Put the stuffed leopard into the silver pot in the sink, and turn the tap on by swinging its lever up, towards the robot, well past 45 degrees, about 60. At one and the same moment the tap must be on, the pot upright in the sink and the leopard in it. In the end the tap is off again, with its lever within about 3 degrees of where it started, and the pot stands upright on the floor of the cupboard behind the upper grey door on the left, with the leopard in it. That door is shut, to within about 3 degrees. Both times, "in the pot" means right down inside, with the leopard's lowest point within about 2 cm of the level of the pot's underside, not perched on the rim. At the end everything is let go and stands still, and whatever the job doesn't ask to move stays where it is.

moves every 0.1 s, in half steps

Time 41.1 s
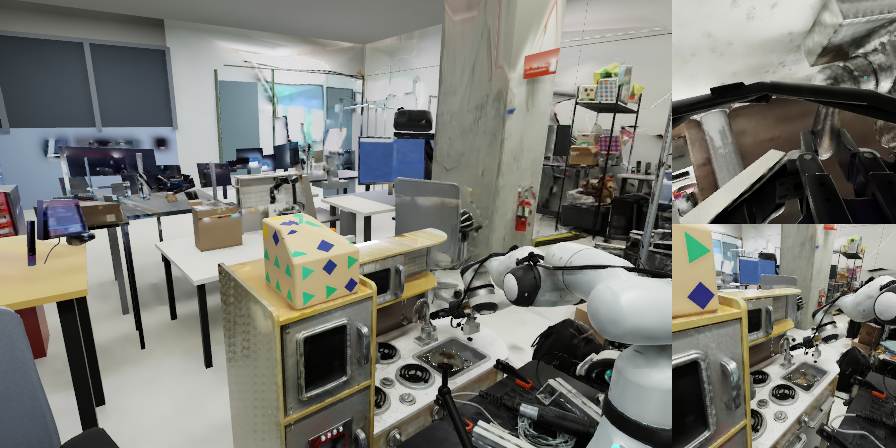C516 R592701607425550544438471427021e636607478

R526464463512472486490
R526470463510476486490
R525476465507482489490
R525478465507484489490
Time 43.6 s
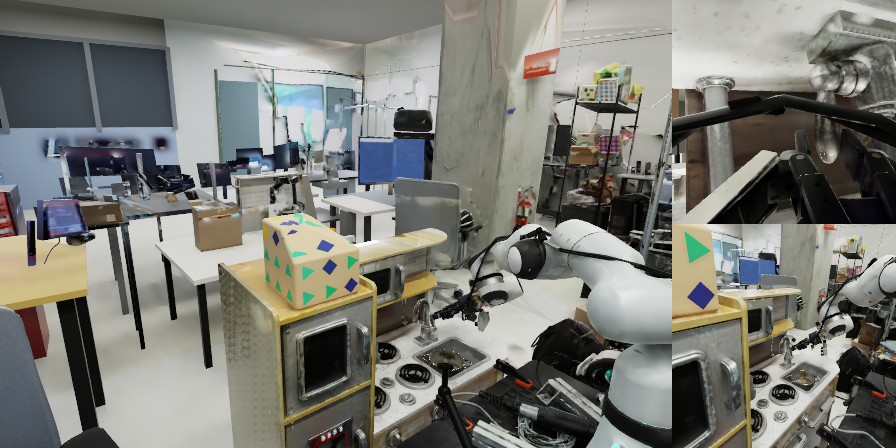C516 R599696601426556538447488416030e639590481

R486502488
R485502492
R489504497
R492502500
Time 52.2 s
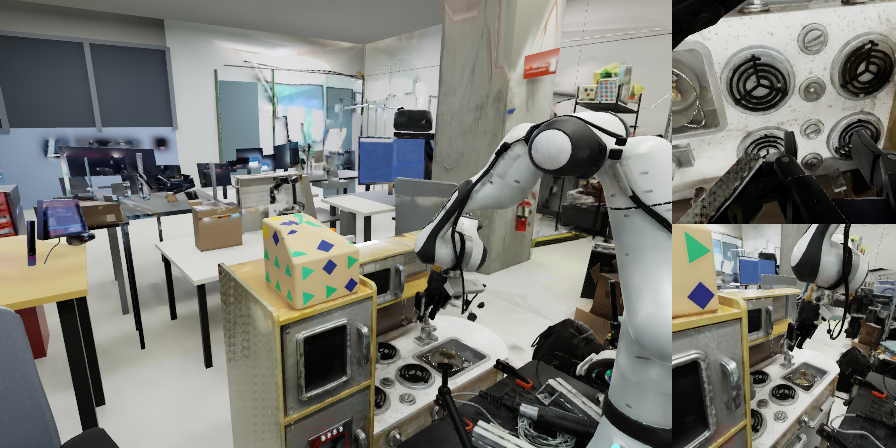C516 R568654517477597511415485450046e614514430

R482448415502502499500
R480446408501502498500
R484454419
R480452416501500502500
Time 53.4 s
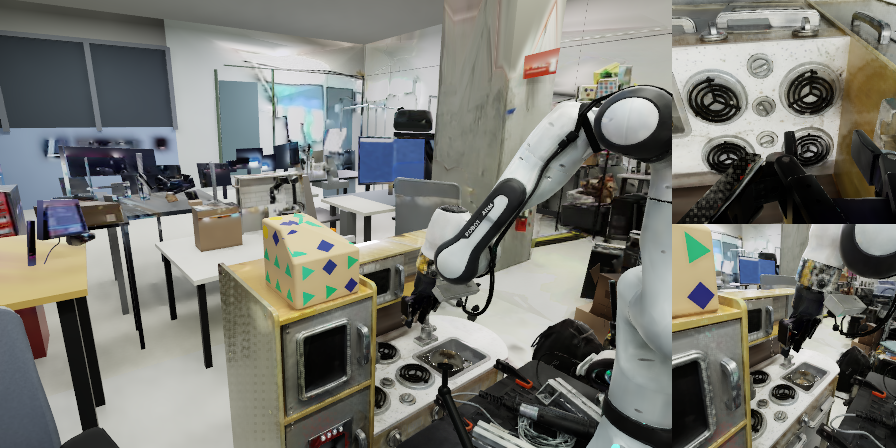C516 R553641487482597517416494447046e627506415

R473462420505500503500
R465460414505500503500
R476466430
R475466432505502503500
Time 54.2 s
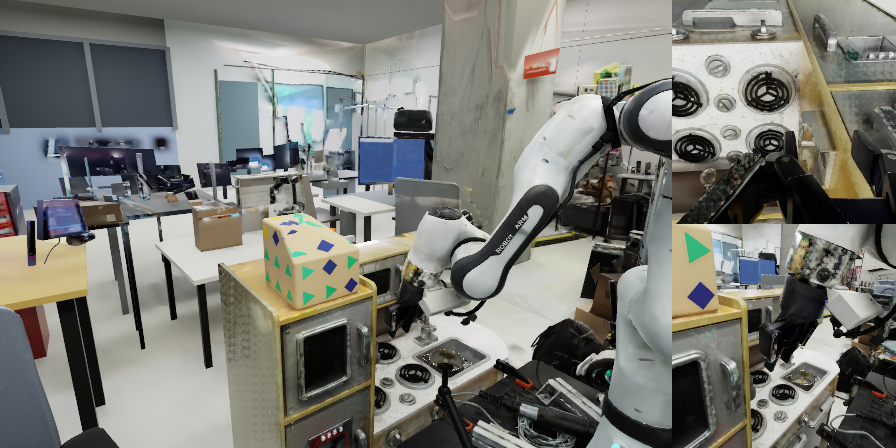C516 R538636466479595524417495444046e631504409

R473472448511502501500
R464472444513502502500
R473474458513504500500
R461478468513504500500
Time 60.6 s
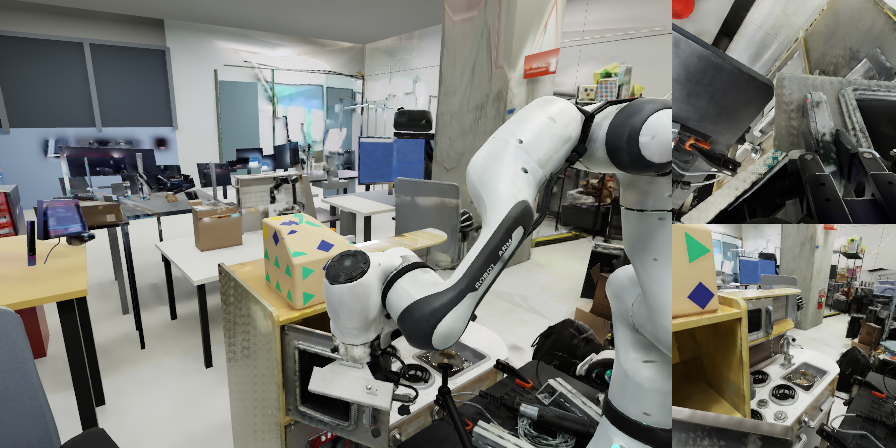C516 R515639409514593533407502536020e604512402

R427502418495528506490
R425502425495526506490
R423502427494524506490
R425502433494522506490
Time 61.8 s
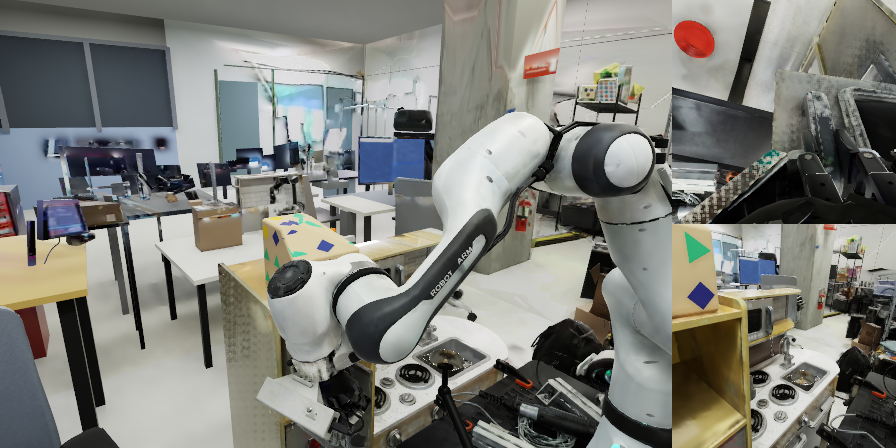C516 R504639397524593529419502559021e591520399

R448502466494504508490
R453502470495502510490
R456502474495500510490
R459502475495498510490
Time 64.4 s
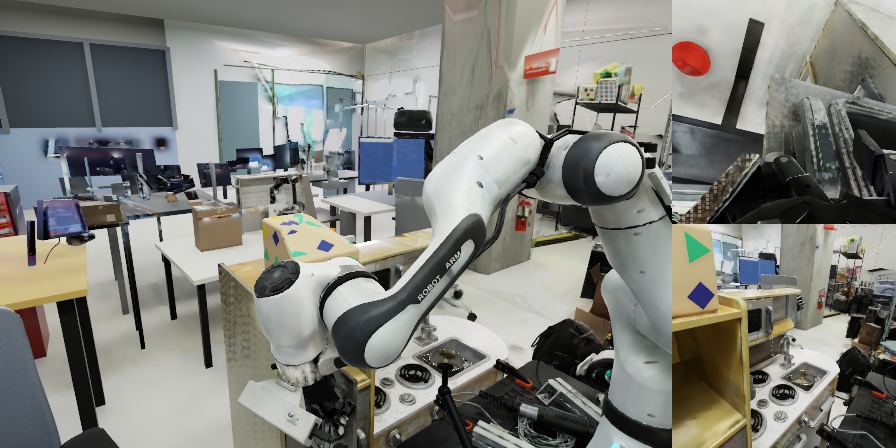C516 R496640393520595526419501559048e588523399

R509494501
R506494500
R504494499
R502494499
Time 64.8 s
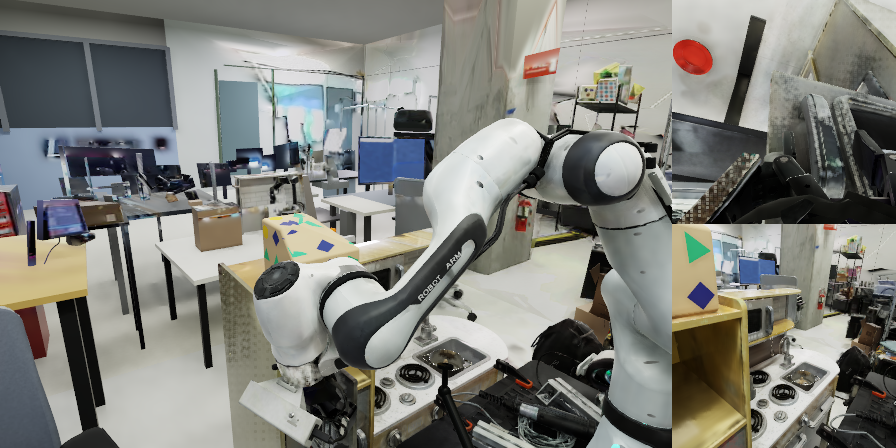C516 R497640393521594526420501560048e588523399

R487468491
R471442482
R460406487490496509500
R453380496481492519500
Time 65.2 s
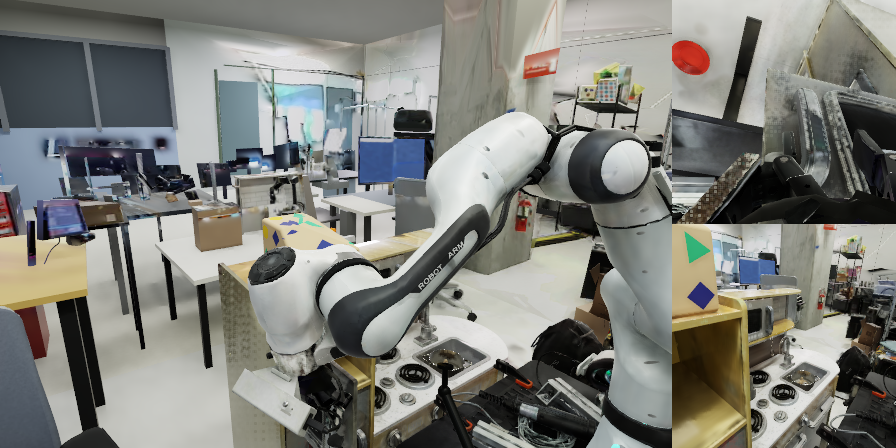C516 R494632392518595526420499560048e590521398

R465378515470486526500
R476382532464482532500
R495396552464480538500
R514408565467478544500
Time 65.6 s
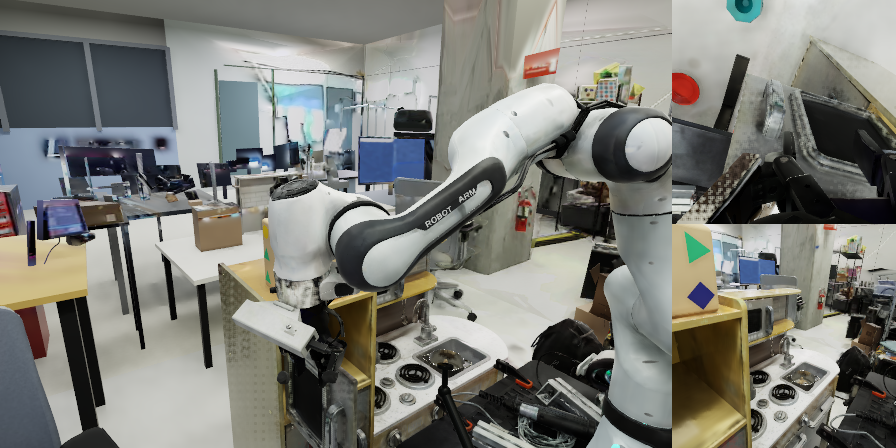C516 R488614397502599512417495555048e602514401

R537436574479482540500
R556458575490486535500
R567476574497488530500
R553490551498490521500
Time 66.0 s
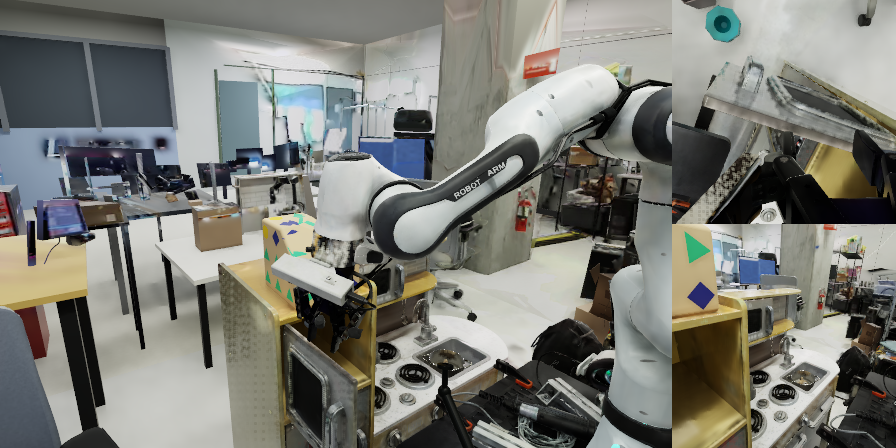C516 R494606408485599506415484551048e618507402

R556500552502494520500
R557504558506496519500
R563508569508496520500
R551506558507496517500
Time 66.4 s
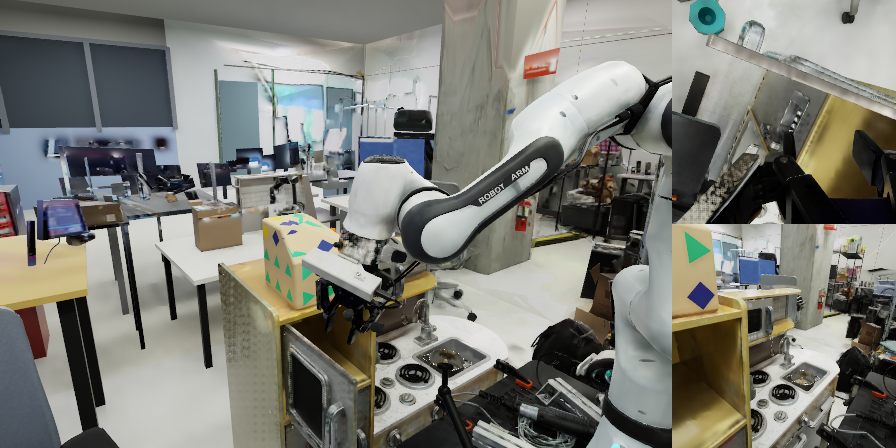C516 R501607416478597509417477550048e627504400

R554508561511496515494
R557510562515498514494
R562514571517498514500
R552510559516498512500
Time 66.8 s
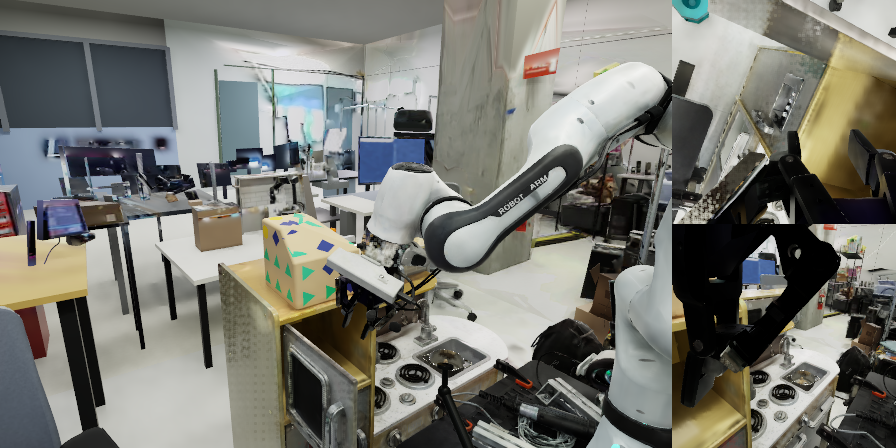C516 R508609423473596513418471549041e634503399

R552512561516498512500
R555512565518498511500
R562516573521500513500
R550512560517500509500
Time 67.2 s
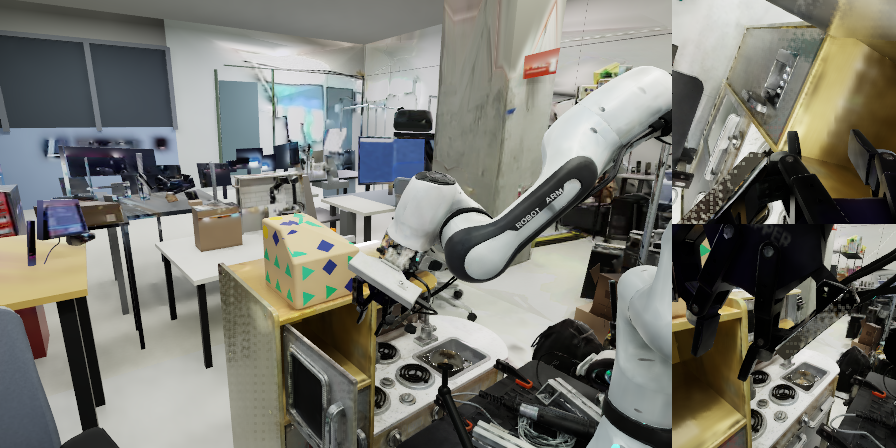C516 R517612433470593520420464547041e640503397

R552514559516502510500
R552516561516502510500
R557520570517504509500
R545514557515502508500
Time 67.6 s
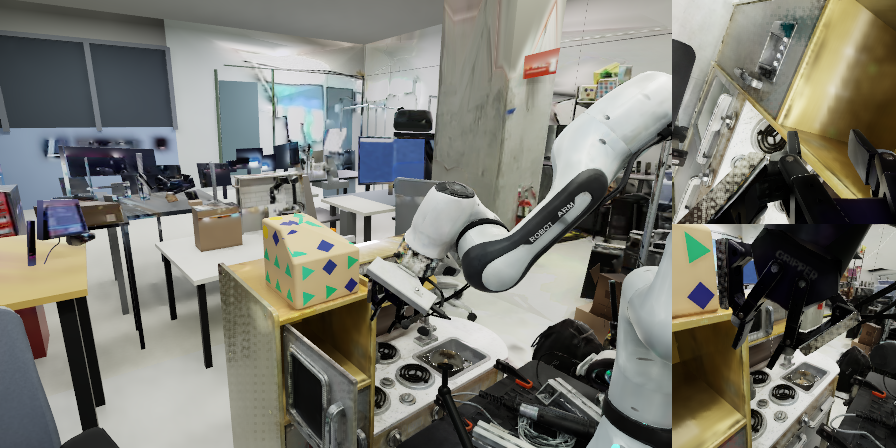C516 R525616442468591527421459546041e643503396

R545516557514502506494
R545518557514502506494
R552522566514504504495
R541518552512504505500
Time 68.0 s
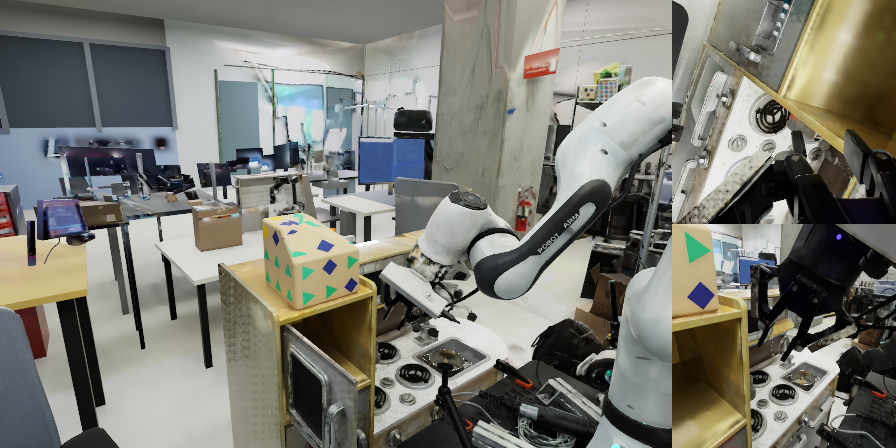C516 R532619450468589532423456546035e644503394

R539520553511504503500
R540522555511504501500
R545526564511504501500
R532522551509502501500
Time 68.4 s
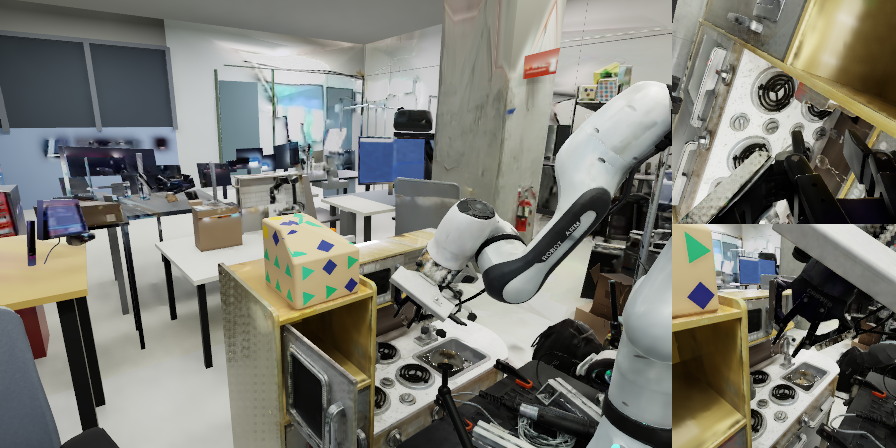C516 R540623460471588538424454546035e643503393

R531528553506502500495
R531534553506502498495
R534542563505504496500
R522536550
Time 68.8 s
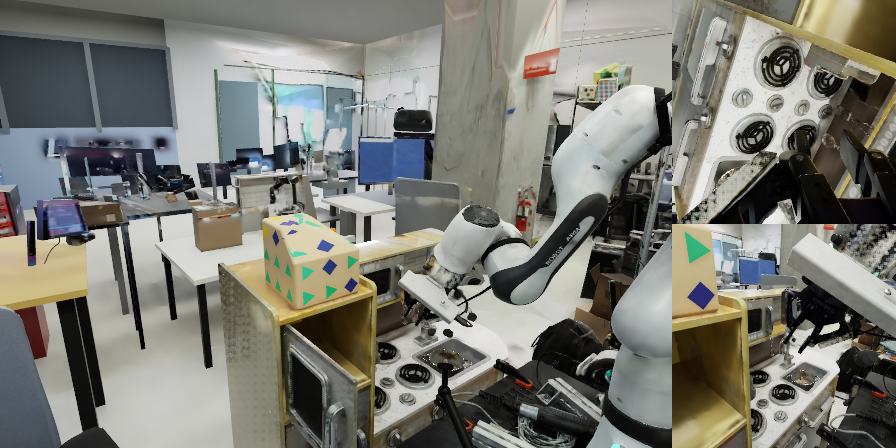C516 R548627469475587543424455547030e639503394

R520540550501504496500
R515542556500504494500
R518546566500504492500
R507538556500502494500
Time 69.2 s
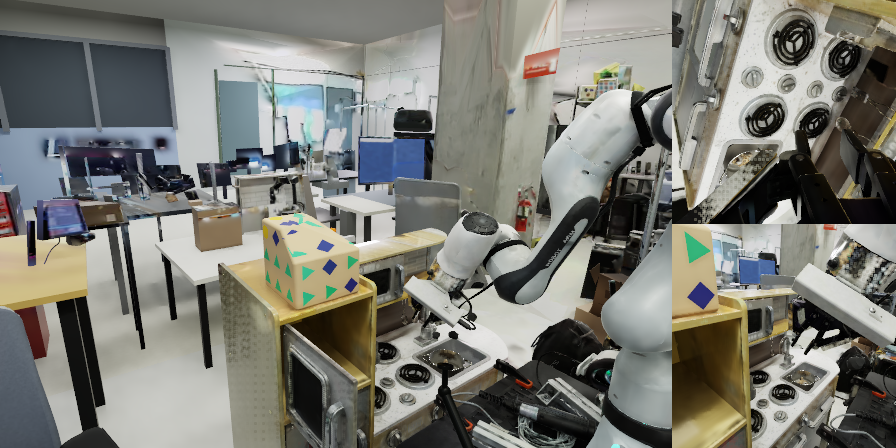C516 R554632475480587545424457549030e635503397

R508542560498504492495
R509546564499506490495
R514552571498508486500
R505544557499506490500
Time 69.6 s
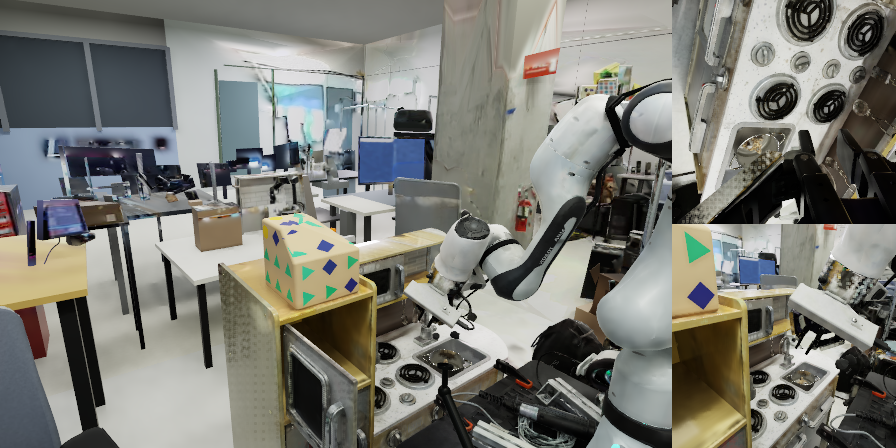C516 R560638485488588546424462553025e632504407

R504548560497506490500
R507552563496506489500
R516560572498508486500
R507550558497506490500
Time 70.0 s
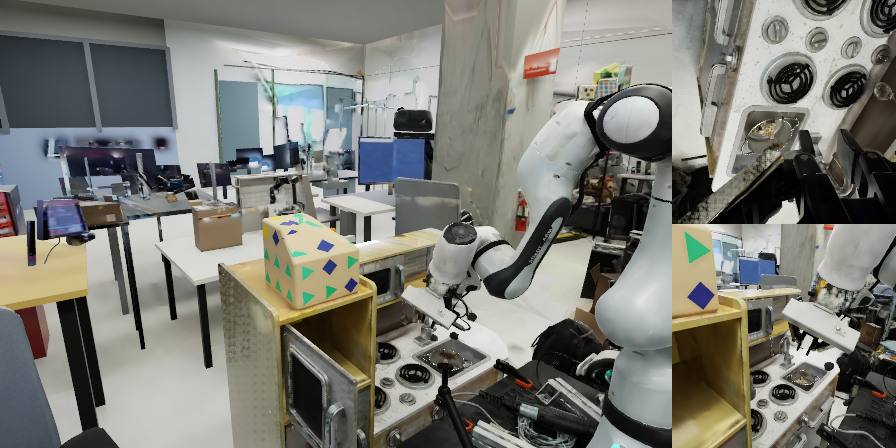C516 R564643492497588547424467556025e630505415

R509556562497506490495
R514560565496506489495
R520566573496508489500
R512556559495506491500
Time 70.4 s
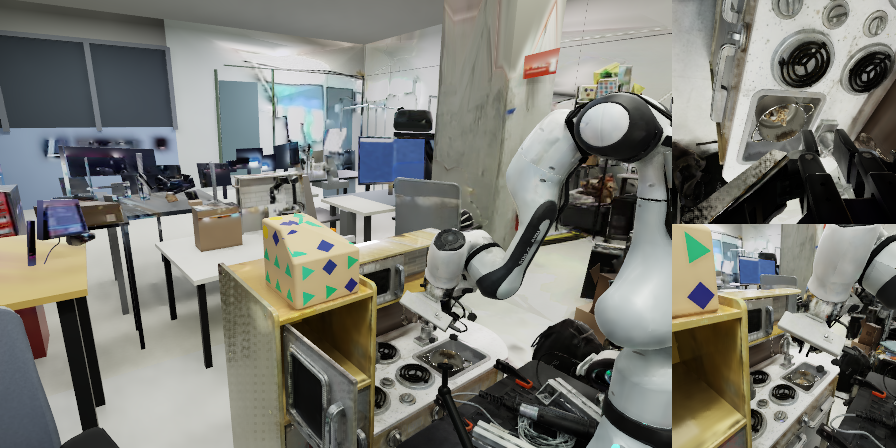C516 R570649500506588547425473560020e628508424

R512562559496506493500
R514566560497508490500
R521572569496508489500e470548585
R511562555498506492500e471542570
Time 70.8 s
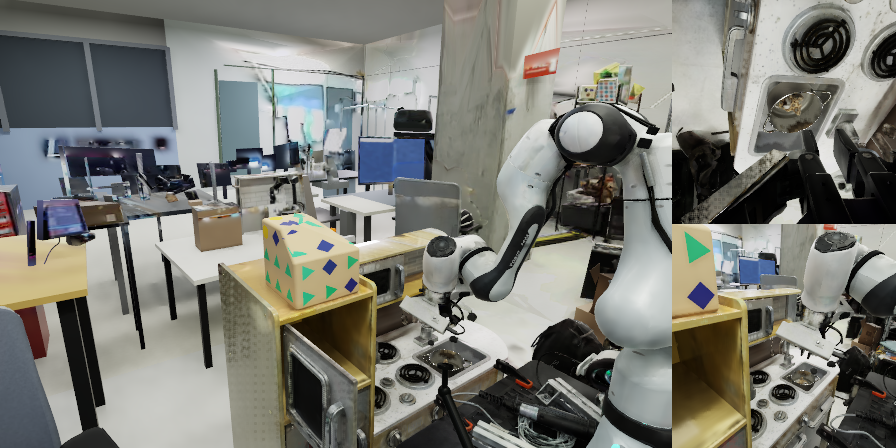C516 R575656508514588545427478565020e626512433

R511566557497506490500
R513570557498506488500
R519576563498508488500
R511566551498506492500
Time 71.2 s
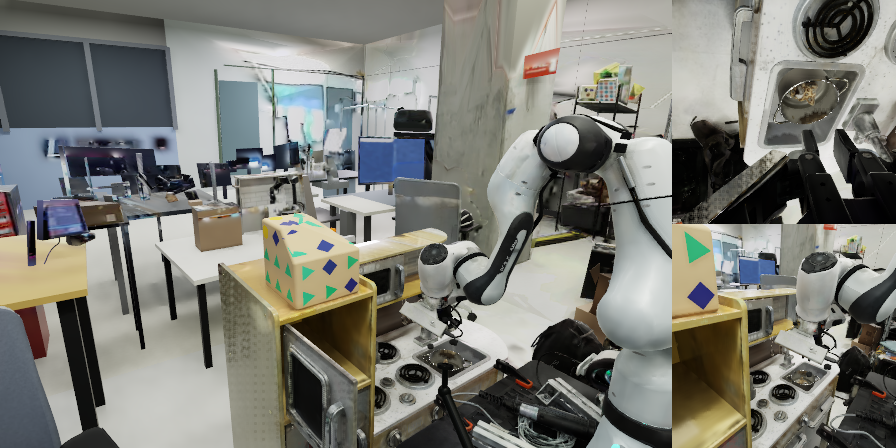C516 R581664516523587543431484570020e622518442

R514572552498506492500
R517576555497508490500
R523582562498510488500
R513570550500506492500
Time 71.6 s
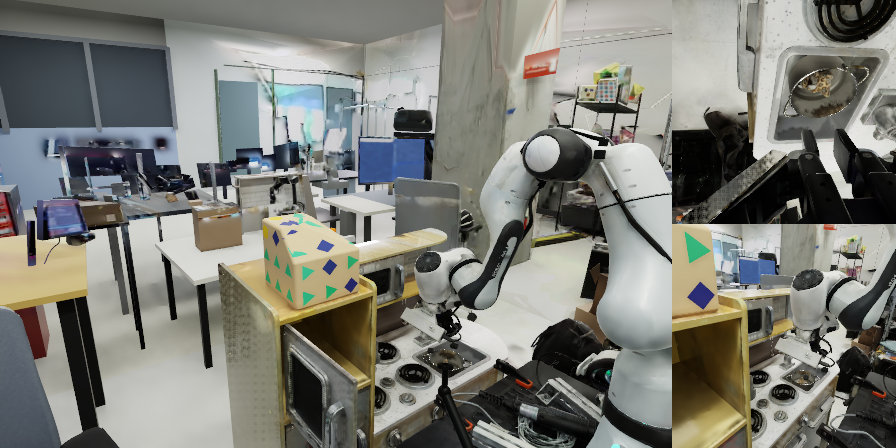C516 R587671523531586541434488574020e620524449

R513576550498506492500
R518580551500508492500
R523586556499510490500
R516576545498508492500e467568548
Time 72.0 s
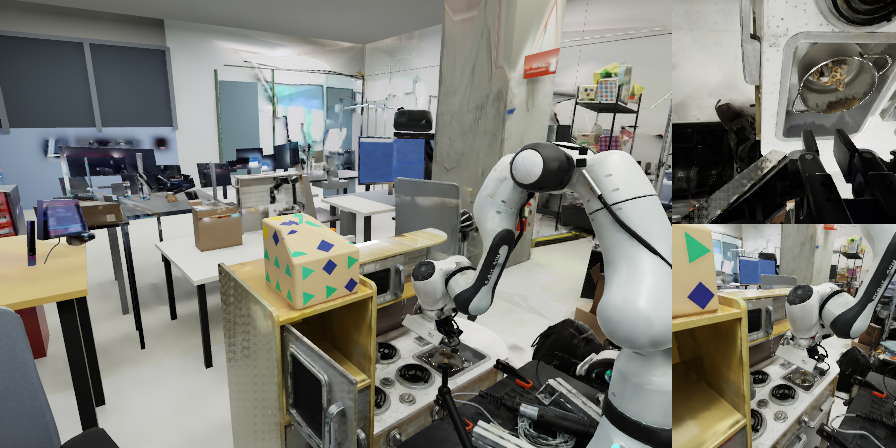C516 R592679529538584539438492578020e618531456

R517580547498508492500e467574548
R519584547498510492500
R524590549497512490500
R516578539498510492500
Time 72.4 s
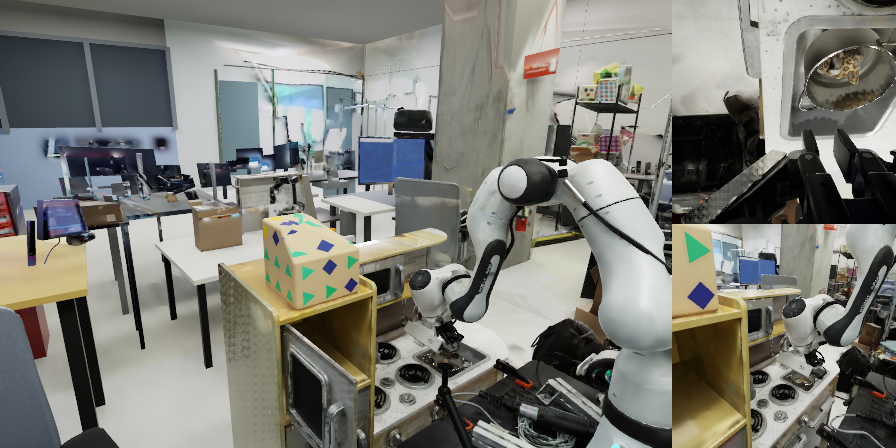C516 R598687535544582537442495581020e615539461

R517582541498510492500
R517580541498510492500
R517578541498510492500
R515574535498510492500
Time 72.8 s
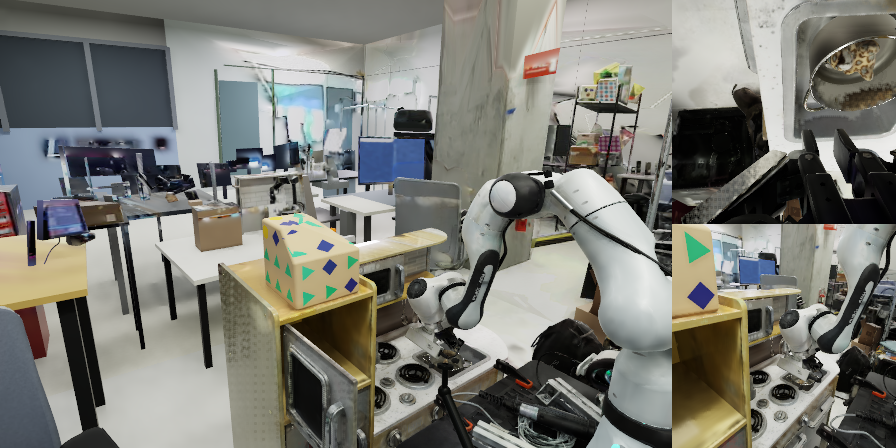C516 R603695541550579535446497584020e613547466

R508566527496506495500
R505558524496504495500
R502552520495504497500
R501546516495504497500
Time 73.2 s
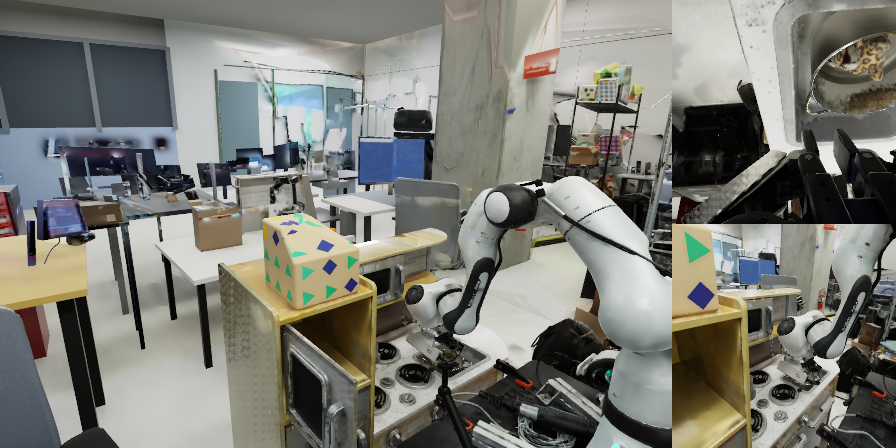C516 R605700544553578533449497586020e612553468

R500544515e480544510
R500542513495500497500e480542508
R499540511495500497500
R497542509
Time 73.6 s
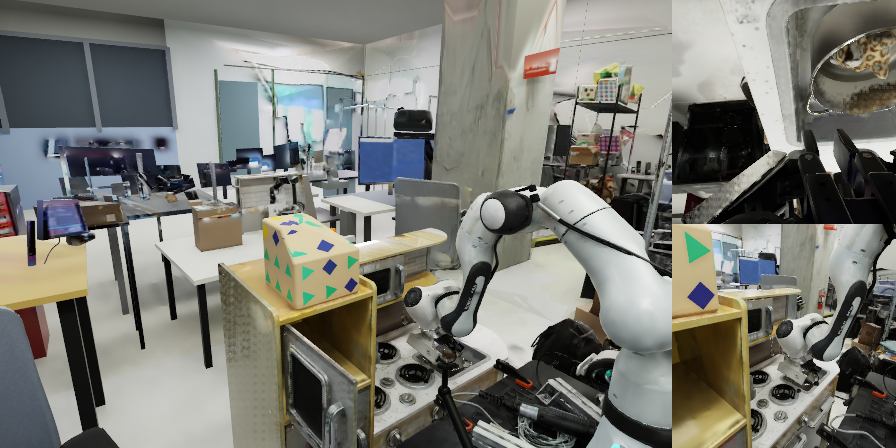C516 R607702546555577533451498587020e611556469

R496540507494500500500
R495536506494498500500
R495532504494498500500
R492528500494498500500
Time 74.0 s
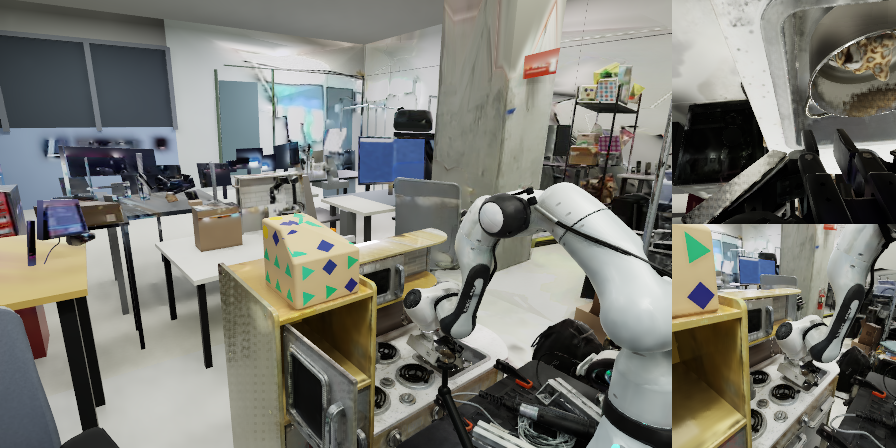C516 R607704547556576533452498588020e610558470

R492526500494498500500
R493524498494498500500
R493524498492498500500
R493522498494498500500
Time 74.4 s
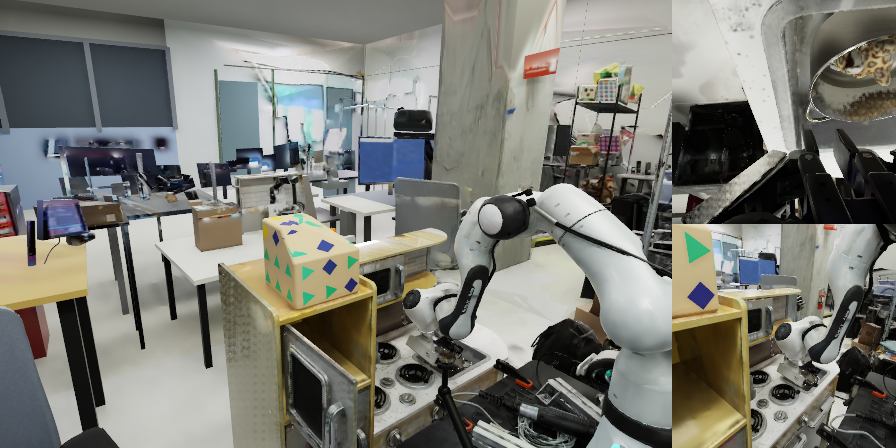C516 R607705547556577531452499588020e610559470

R496518499
R496510501
R498504501
hold
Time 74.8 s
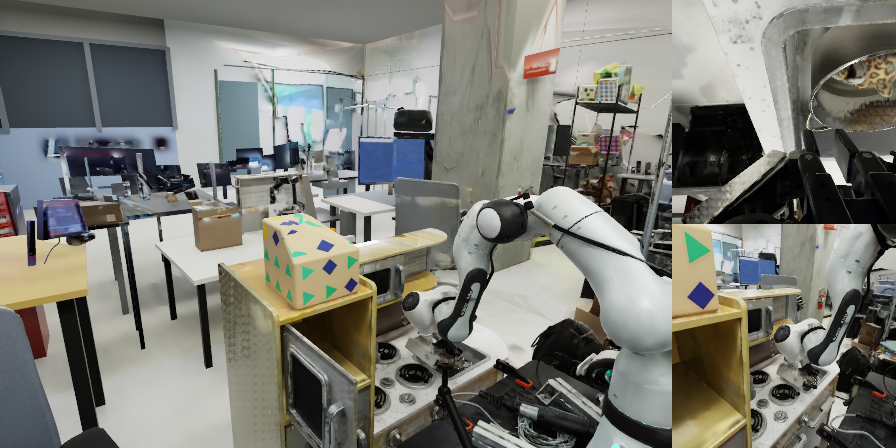C516 R607707547556577531451501587020e609561471

R498496501
R499496498
R499496498
R501498498
R501498498
R501498498
R501498498
R501498498
R501498498
R501498496
R501498496
R501498498
R501498496
R501498498
R513518502
R526536509
R524538511
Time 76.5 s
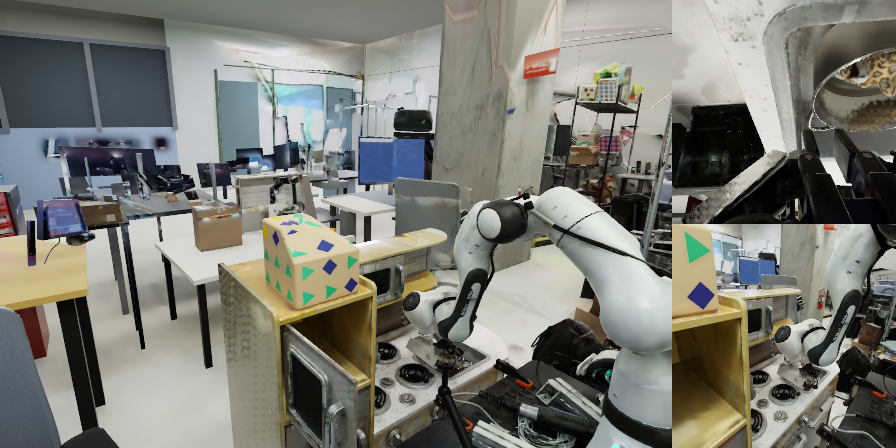C516 R608708546556577530452501588020e610562471

R524552516
R519558521
R515558527
R509556529504496501500
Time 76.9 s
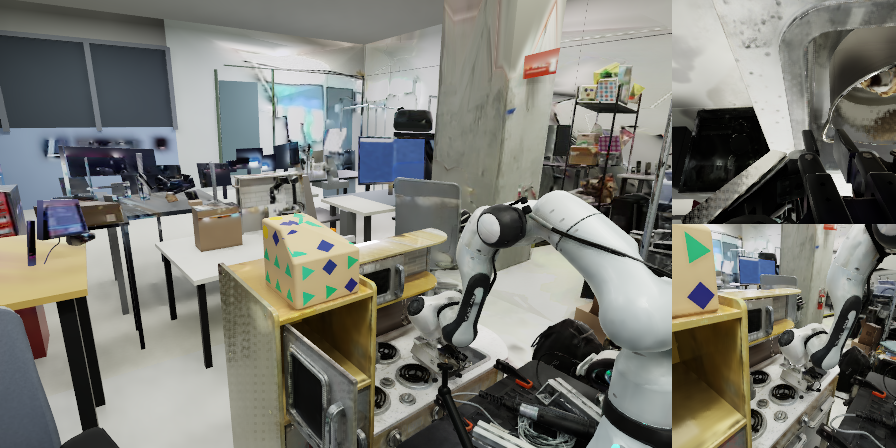C516 R612713546557578528453503588020e611565472

R505552530504494501500
R501546529505494503500
R500538527505494503500
R500536527504494501500e489540504
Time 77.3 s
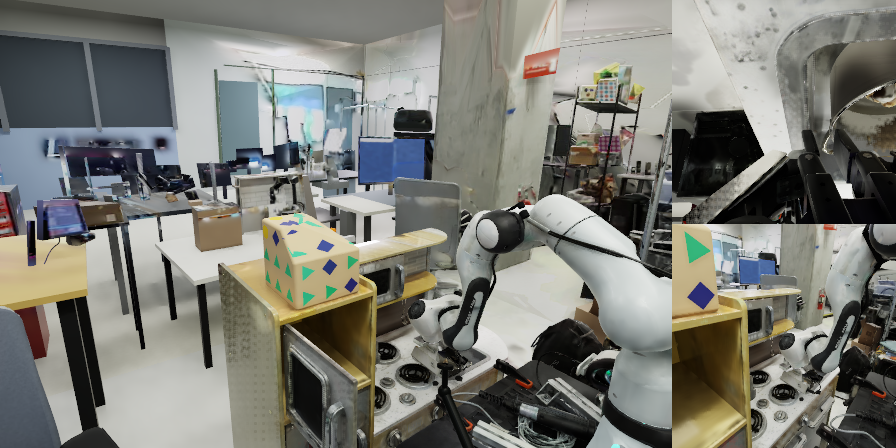C516 R612716547556578528453502588020e611568473

R501542525504494501500e486546502
R503548522504494501500
R501552518
R502552514
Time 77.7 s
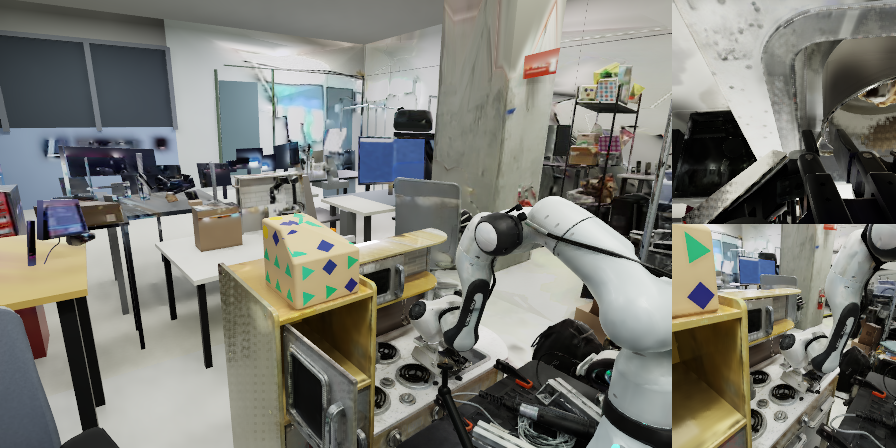C516 R612717549555578530452501588020e610570473

R503546510
R504542505
R504538501
R506532498
